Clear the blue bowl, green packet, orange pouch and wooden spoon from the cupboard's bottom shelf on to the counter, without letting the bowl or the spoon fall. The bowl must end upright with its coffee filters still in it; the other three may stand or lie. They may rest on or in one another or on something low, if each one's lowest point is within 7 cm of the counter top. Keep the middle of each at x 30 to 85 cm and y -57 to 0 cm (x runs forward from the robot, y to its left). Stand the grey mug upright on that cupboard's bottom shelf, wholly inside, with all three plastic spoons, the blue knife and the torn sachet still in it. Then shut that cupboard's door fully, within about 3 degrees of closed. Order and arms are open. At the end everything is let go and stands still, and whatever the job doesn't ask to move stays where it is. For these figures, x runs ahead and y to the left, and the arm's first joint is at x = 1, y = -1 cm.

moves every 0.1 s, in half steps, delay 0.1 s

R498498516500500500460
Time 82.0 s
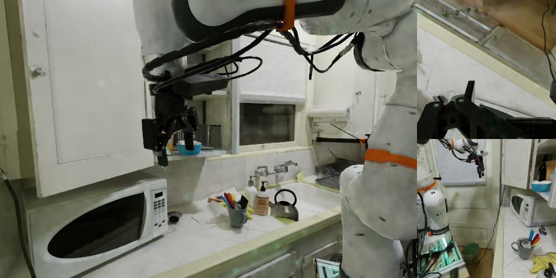C505 R483524365508597524447525419089e598462351

R499496530502498502460
R497490574504496504460
R495486616507492509470
R495480658511488511480
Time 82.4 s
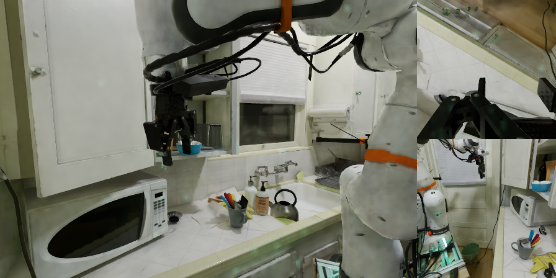C505 R482523371506597525447524419055e598462352

R499478681513486513491
R500478689513484513500
R502478689513484513500
R500480687515484513500
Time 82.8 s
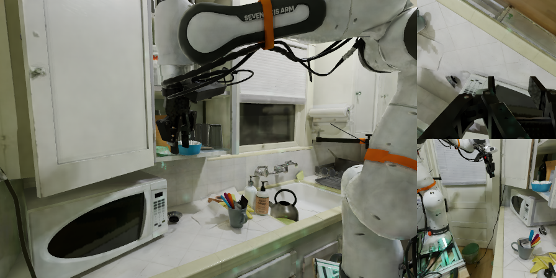C505 R480521399498596529449525418046e599461354

R498482685515484511500
R494486684515484511500
R490488686513484511500
R486492688513484511500
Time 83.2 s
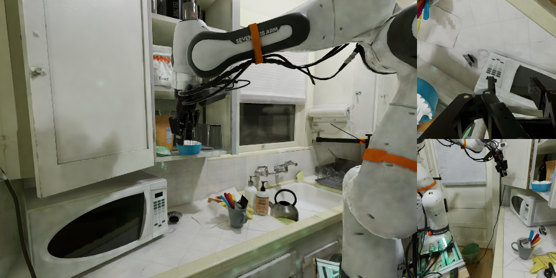C505 R480518426489593535452526416046e598461357

R481494691513484509500
R480492681513486507500
R475490670513486507500
R475488634512490505500
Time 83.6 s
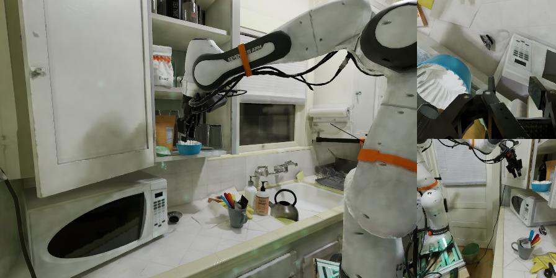C505 R479519455481590540456528415046e593461363

R476488600508490503500
R480488558504494500500
R483486532502494500500
R486486517
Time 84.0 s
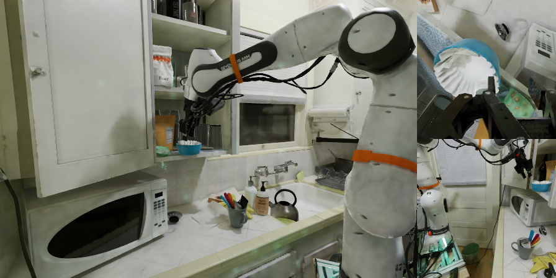C505 R477519463480589541457530415046e589461366

R489486513
R491488511
R491490511
R493494509
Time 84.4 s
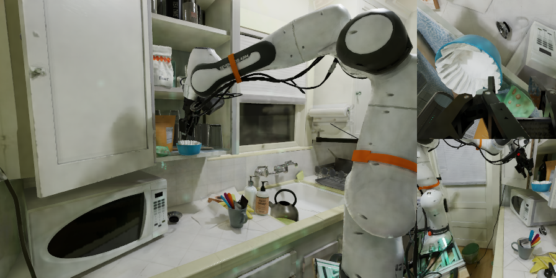C505 R476517464479588541458530414046e588461367

R495496508
R497500506
hold
hold
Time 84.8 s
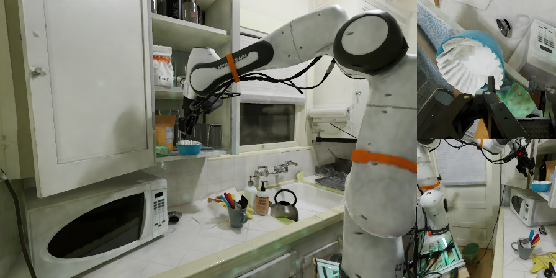C505 R476517465478589541459530414046e587461367

hold
R502500496
R502500496
R502500496
R502500496
R502500496
R502500496
R500512504
R495524510
R488546523
R483566534
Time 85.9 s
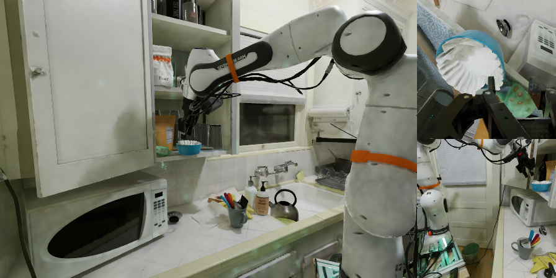C505 R475519466479589541459530414046e586461369

R478574542
R478574542
R480562536
R483550529
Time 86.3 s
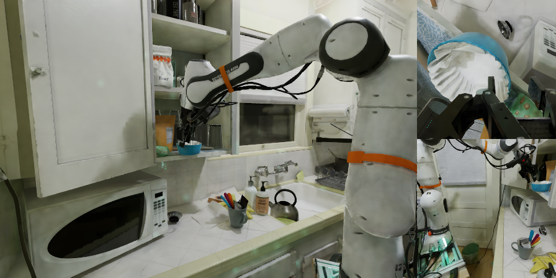C505 R472530472480589540458529414046e581462372

R488530519
R493516511
R495506506
R498500504
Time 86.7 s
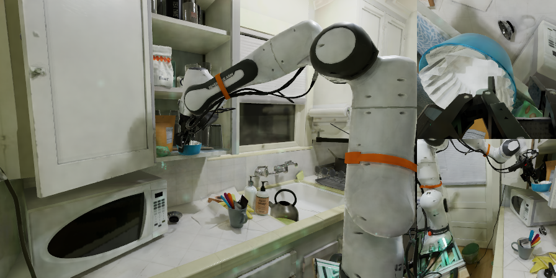C505 R472532473480589540458529414046e579463374

R498500504
R498500504
R500502502502500502460
R500504502502500502460
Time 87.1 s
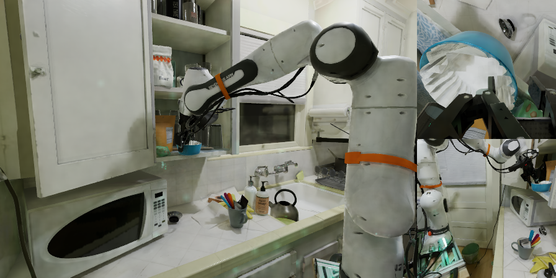C505 R471532474479589541458530414038e579463374

R502504500502500500460
R502504498500500500468
R502502498500500500479
R502500498500500500489
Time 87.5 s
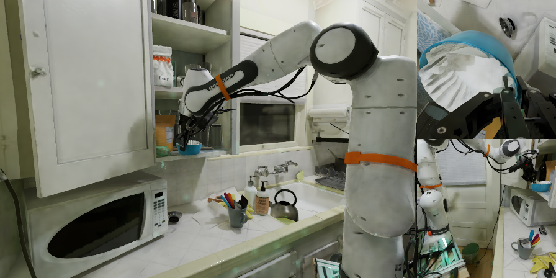C505 R471532474478589541458530414009e579463374

R502494498500500500492
R502488498500500500492
R502476498500500500492
R502462498
R502456498
R502456498
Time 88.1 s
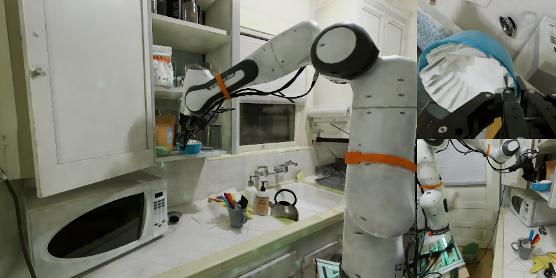C505 R471530474477588542458530414009e580463373

R504468498
R504478496
R504486496
R502488496
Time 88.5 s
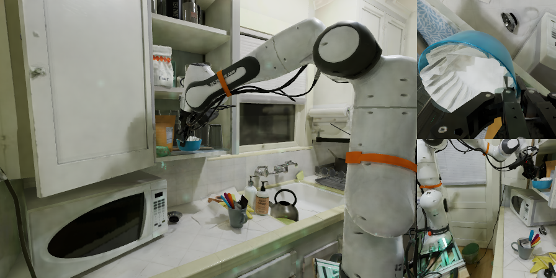C505 R471528474477587542458530414009e580463373

R502488496
R500488498
R498492498
hold
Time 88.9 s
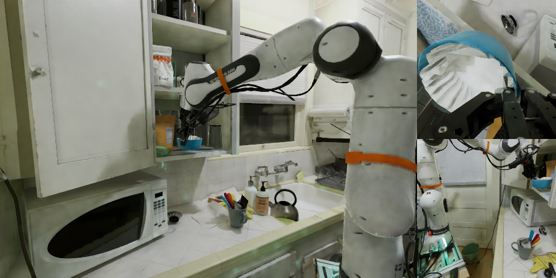C505 R472526474478588541458530414009e580463373

R496502498
R496504500
R496504500
R496504500
R496504500
hold
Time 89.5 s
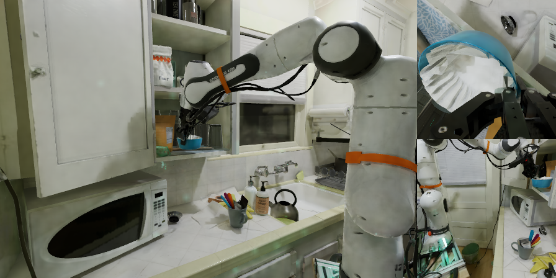C505 R472526474479589541458530414009e580463373

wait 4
R509498491
R518498480500504500492
R545500446500508500492
R575500415500512500492
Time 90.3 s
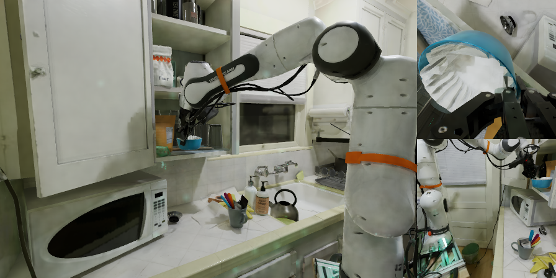C505 R471526473479589541458529414009e582462371

R585514386502514500492
R589526370504516500492
R553556370504516500492
R516584379504514498492
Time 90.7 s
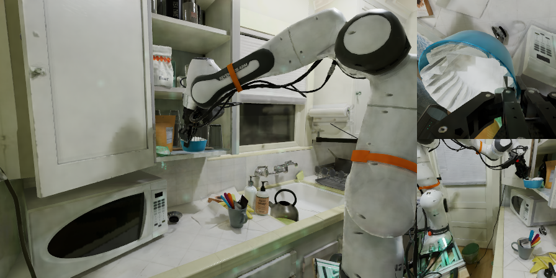C505 R478530455481589541453528416009e588461365

R470610397504512500492
R434626413506510501492
R413634425506508503492
R400636432504508502492
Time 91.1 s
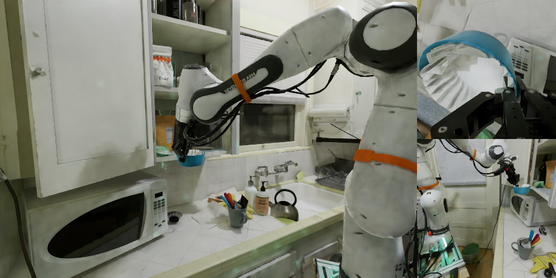C505 R469546440484589542450529419009e585462364

R394636435504506504492
R391632439504506504492
R389632441504506504492
R387634443504506504492
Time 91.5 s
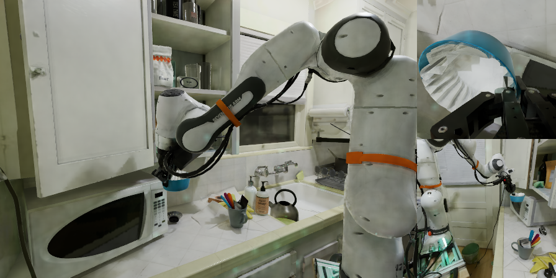C505 R455567429485589543448530420009e571465371

R394642450504506504492
R400652454504506504492
R421664468502504504492
R438674478
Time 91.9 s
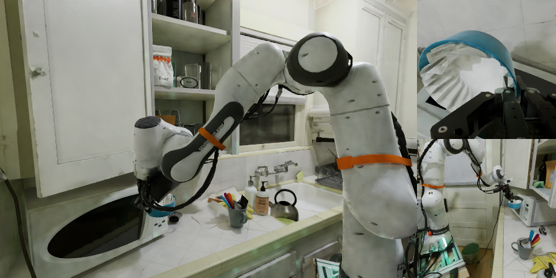C505 R444586422487589543447530421009e556472377

R459674492
R474670501503502506492
R482640502503500506492
R486610501503500506492
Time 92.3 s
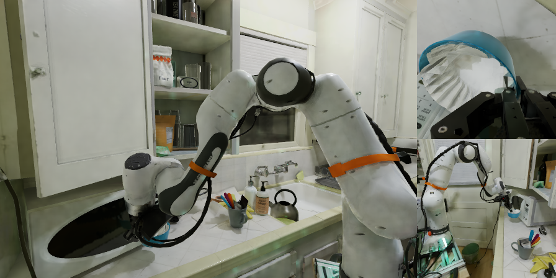C505 R441614421488589543446530422009e542483382

R486574499
R486550499501498506492
R488526497501498506492
R490512497501498506492
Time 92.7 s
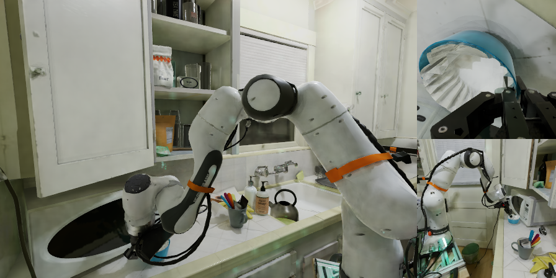C505 R440622422488589543446530422009e537488384

R492504495503498506492
R494500495504498504492
R497500494502498504532
R499500494502498504532
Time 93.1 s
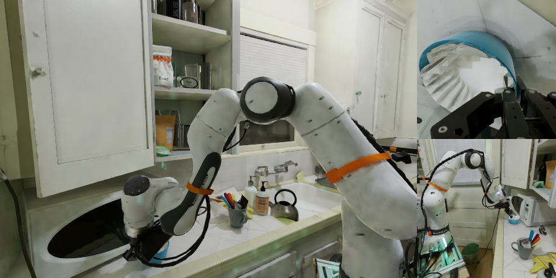C505 R439622422487589544445530422014e536489384

R500500496502498504531
R502502496500500502521
R506502497500500502511
R506504497
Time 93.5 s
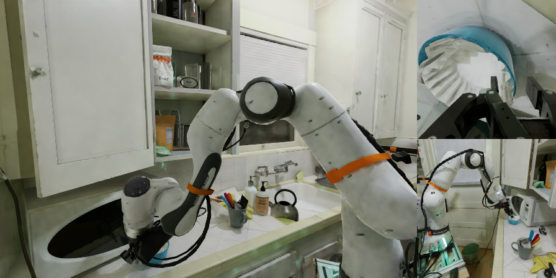C505 R438622421485588544445530422041e536489384

R508502497
R506500497
R504498498
R502496498
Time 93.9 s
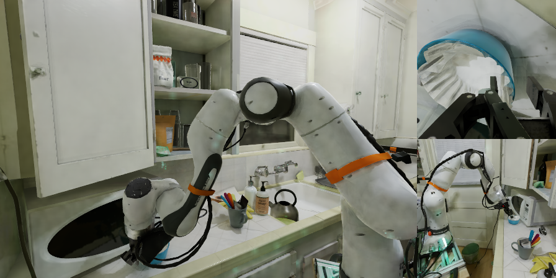C505 R439623421485588544445530422041e536489383

R502496500
R502496500
R502496500
R502496500
R502496500
R502496500
R502496500
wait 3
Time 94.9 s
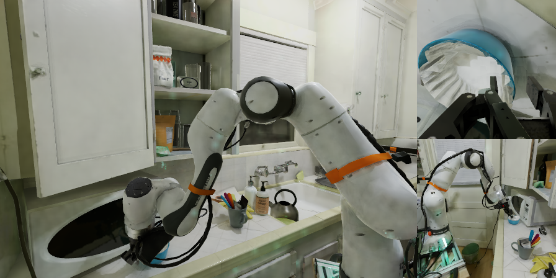C505 R439622421485588544445530422041e536488383

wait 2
R503488494
R503474490
R508438479
R513408465
R525378470494514503500
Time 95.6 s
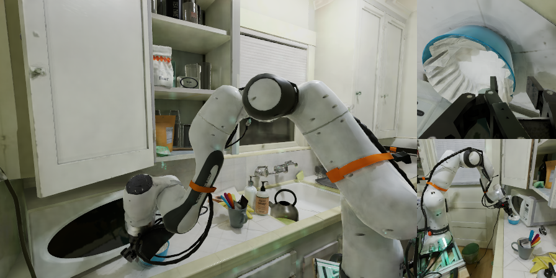C505 R438617420483588544444528422041e540485382

R540358482489524507500
R555346515478550522540
R568342547469570533540
R576342568462586543538
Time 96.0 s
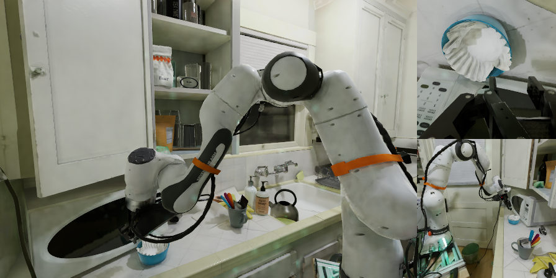C505 R441595420482590540427514433053e552475378

R575342572457594550528
R570346565453596554518
R566348561450596557508
R564348561448598561500
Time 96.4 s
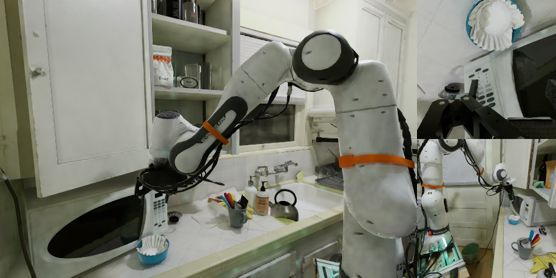C505 R452568434472592528404476484081e571465373

R562350564446598563500
R562350566439600568500
R562350568437602572500
R560352570435602574500
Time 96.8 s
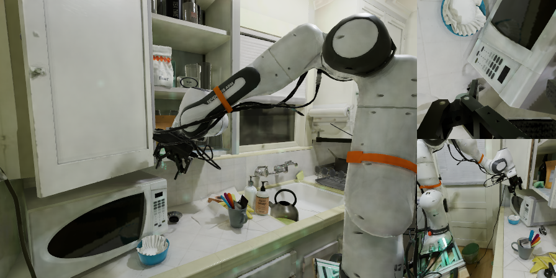C505 R460547445455587521421451535081e583462367

R558354570433602574500
R540372566439590564500
R524390563448576557500
R483424567462554541500
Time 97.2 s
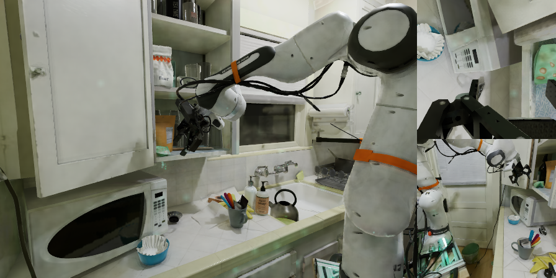C505 R468525456437574523468448579081e592461363

R446450575473536528500
R429474571482520516500
R421488567489512509500
R435498552493506505500
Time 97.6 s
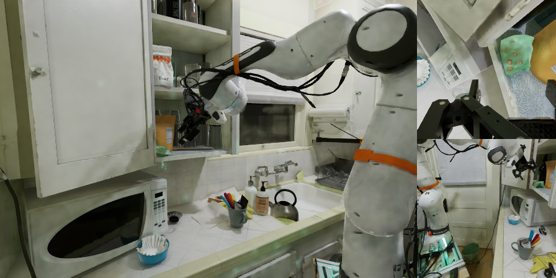C505 R464519464432569526486453587081e591461364

R450500539496504504500
R463498527
R470494519
R475492514
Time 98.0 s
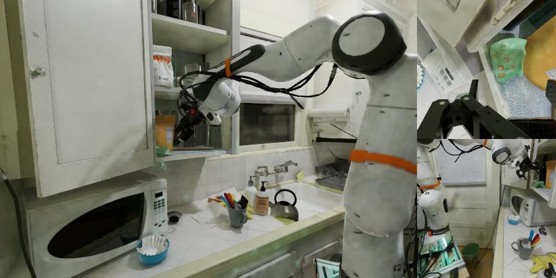C505 R462520467433569526487454588081e587461367

R477494514
R479498512
R483502508
R490502503
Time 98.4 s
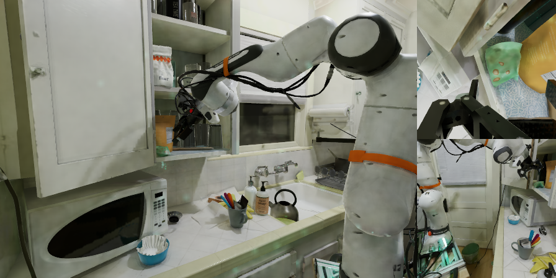C505 R460519469432568526488454588081e585461369

R494500499
R500498496
R503498494
R505498494
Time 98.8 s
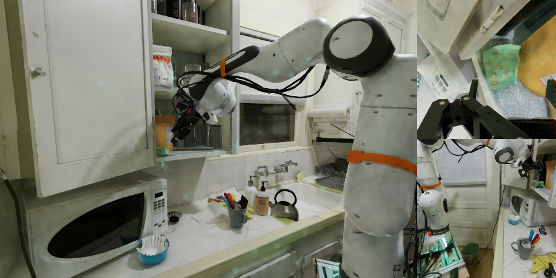C505 R458519469432568526488454588081e584462370

R505500494
R505500494
R505500494
R505500494
R505498494
R504498496
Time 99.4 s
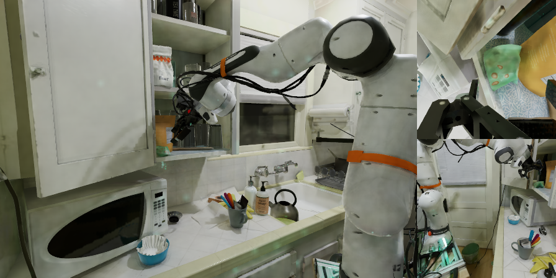C505 R458519469432568526488455588081e584462369

R504500496
R504502498
R504502498
R504504498
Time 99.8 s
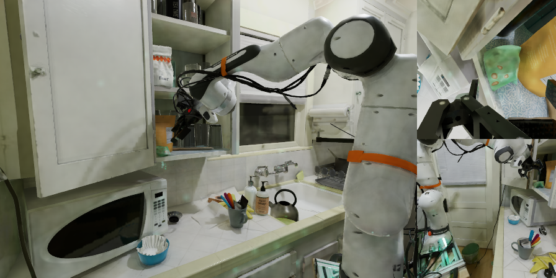C505 R459519469432568525488455588081e584462369

R504504498
R496512502500496500500
R485518505500494500500
R467534513500486500500
R450548523502482498500
R437554532502482498500
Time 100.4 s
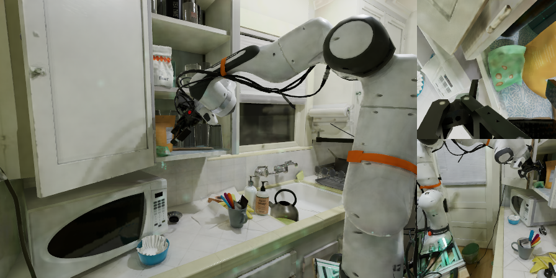C505 R458522468431569522484456589081e582462371

R428554537504484500500
R428548537504488500500
R430542533504490500500
R437534530504494500500
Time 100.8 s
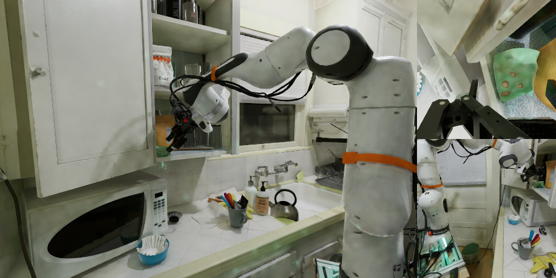C505 R451530470430569517479457588081e576464376

R443526527
R456516522
R466506519
R472500517
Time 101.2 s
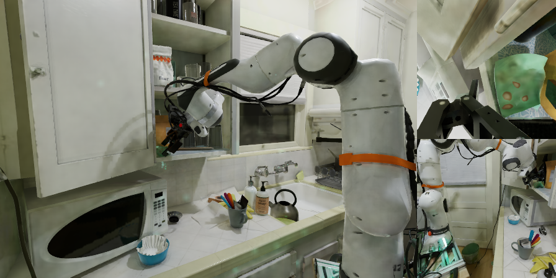C505 R447534472430570516477457588081e572465379

R476498516
R479498514
R479500514
R481502514504500500460
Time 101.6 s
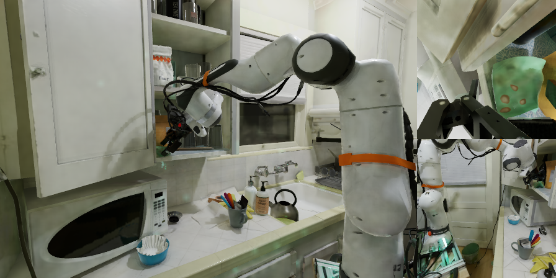C505 R445533472430569516477457587081e571466380

R487502513504500500460
R493502511504502500460
R499500508502502500460
R504498504500500500460
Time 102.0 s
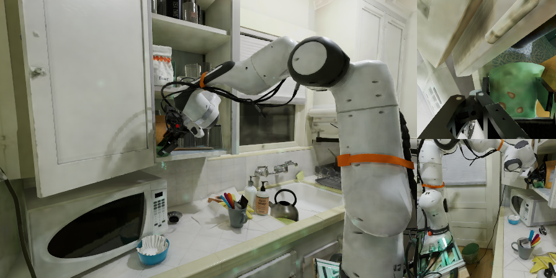C505 R443534474429569517477455586050e569467381

R504500500500500500460
R504494498500500500460
R502488496500500500460
R503476494
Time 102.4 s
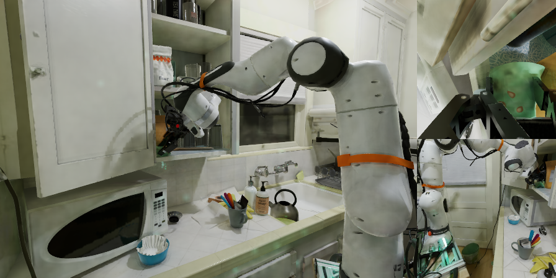C505 R443533474429569518478455586050e569467381

R503464494
R505464494
R509468493
R511480489
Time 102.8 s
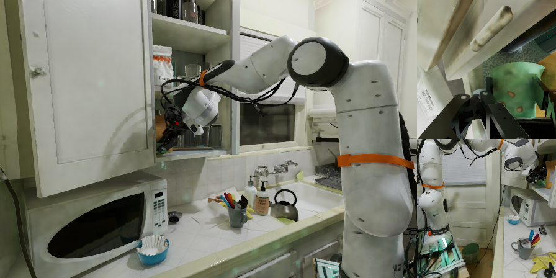C505 R442529475428567519478452585050e569467381

R513490487494500495490
R513496485492500495490
R513498485492500495490
R511496485492500495490
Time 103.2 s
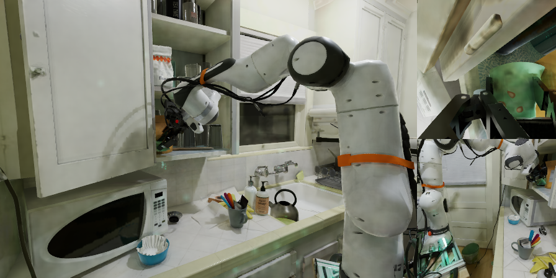C505 R442528475428567519478452585050e570467381

R511496485494500495490
R511494489
R509496491
R507500495
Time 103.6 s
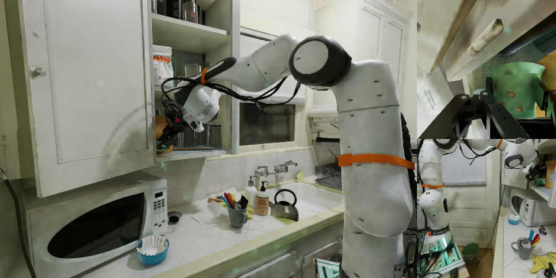C505 R443527474429568518477454586050e570466380

R506504497
R504506498
R504506498
R504506500
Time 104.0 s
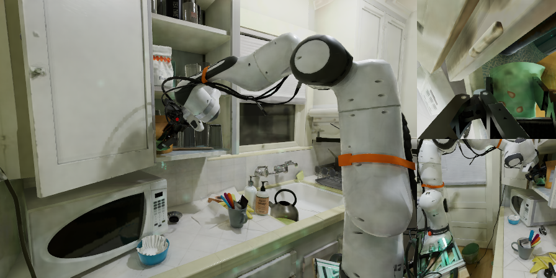C505 R443527474429569517477455586050e571466380

R504502500
hold
hold
hold
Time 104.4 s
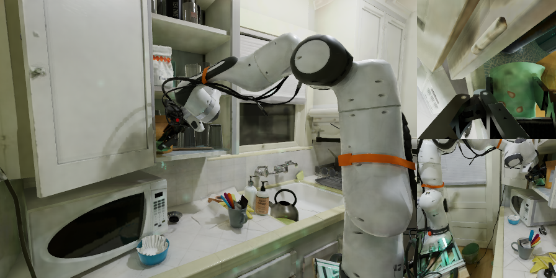C505 R444528474430569517477455587050e571466380

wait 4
R509502491
R522500482
R554500457
R585498434502498500490
